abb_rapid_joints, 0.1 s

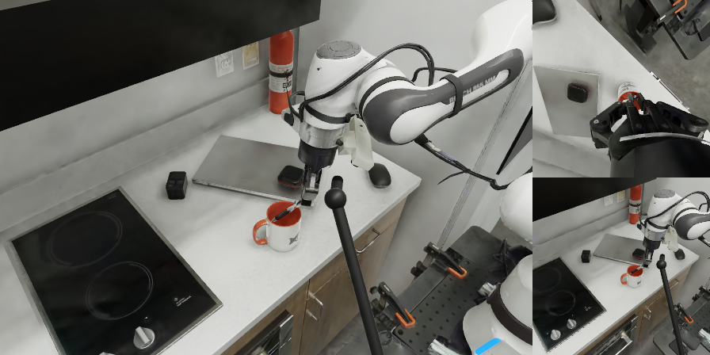R joints -80 56 98 -142 -63 115 17, 436 140 151, 5 6 -100, -68 73 1, 13. Camera 46 581 741, 57 -47 -67, -64 -77 0
MoveAbsJ [-79.6,56.4,98.5,-141.8,-62.5,115.4,16.9], vmax, fine, tool0;
g_MoveTo 13.2;

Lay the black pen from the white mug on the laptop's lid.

MoveAbsJ [-95.6,60.3,102.5,-154.4,-70.8,125.8,19.1], vmax, fine, tool0;
g_MoveTo 0.4;
